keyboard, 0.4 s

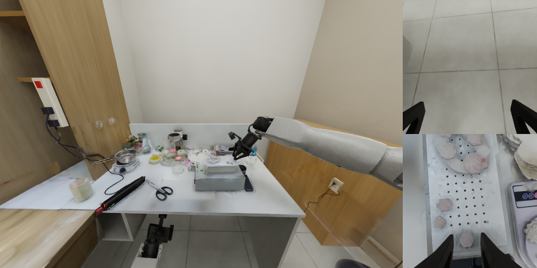R 182 321 534, -53 85 5, 8 -1 100, 28. L -236 760 453, -8 63 77, 99 14 -2, 89. Base. Camera 494, 0 34 94, 100 1 0

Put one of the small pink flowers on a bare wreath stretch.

R> a1 f8 w1
